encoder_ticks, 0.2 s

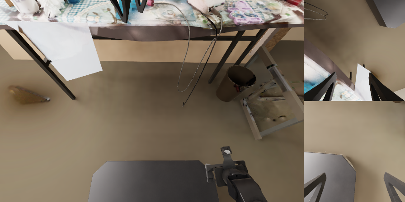R joints 38 10 -2 -106 -1 1 40, 267 -273 -334, 47 -8 -88, 9 -99 14, 99. L joints 107 -18 -104 73 94 -75 -76, 569 65 113, 1 1 -100, -79 61 0, 56. Torso joints 200. Base. Camera 218 24 288, 50 -2 -86, -1 -100 2
2478,2166,2026,843,2036,2057,2509,99,3262,1843,859,2877,3113,1194,1184,56,200,0,0,2048

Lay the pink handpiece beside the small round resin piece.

2478,2165,2026,843,2036,2057,2508,100,3262,1843,859,2877,3113,1194,1184,57,200,9,-2,2048
